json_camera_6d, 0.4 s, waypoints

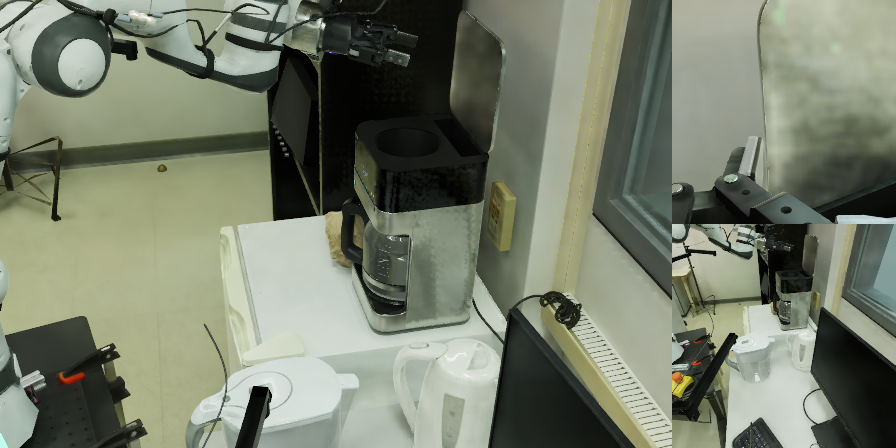R 138 -307 1467, 96 25 -11, -23 53 -82, 88. Camera 1005, 0 -85 -53
{"arm": {"position": [0.138, -0.307, 1.467], "rotation": [0.149, -0.811, -0.566, -0.232, 0.528, -0.817], "gripper": 0.088}}

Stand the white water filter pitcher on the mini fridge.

{"arm": {"position": [0.070, -0.269, 1.442], "rotation": [0.242, -0.778, -0.581, -0.310, 0.505, -0.805], "gripper": 0.088}}
